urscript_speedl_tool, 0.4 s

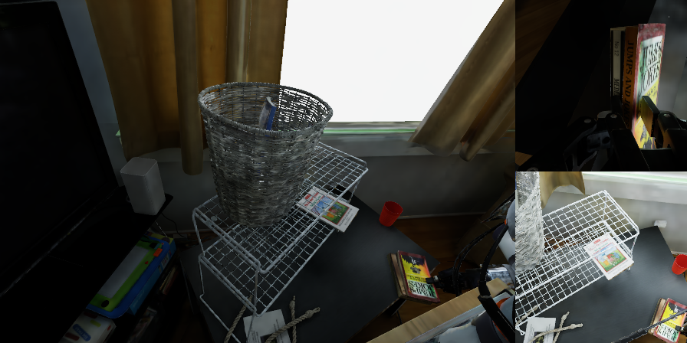R 682 840 470, -83 53 18, -52 -85 12, 25. Camera 869, 4 61 79, 100 -6 0

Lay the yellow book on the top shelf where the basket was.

speedl(in_tool([-0.011, 0.067, -0.025, 0.00, 0.01, 0.00]), a=5)
rq_move(254)
